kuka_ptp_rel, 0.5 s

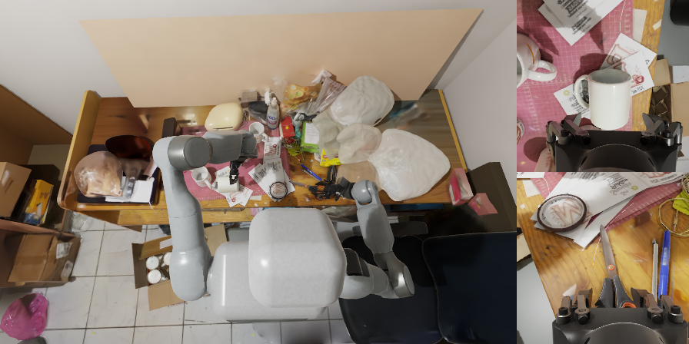R joints 105 -45 -144 102 -4 -27 -68, 394 -261 26, 27 52 -81, 88 -47 0, 55. L joints -60 -87 125 -91 -74 39 44, 432 157 154, -11 26 -96, -99 -3 11, 88. Camera 14 16 1320, 35 1 -94, -2 -100 -2

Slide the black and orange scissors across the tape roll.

R: PTP_REL {A1 0.81, A2 -0.54, A3 -1.53, A4 -0.81, A5 -0.31, A6 0.22, A7 0.97}
R: GRIP(54.0)
L: GRIP(89.4)
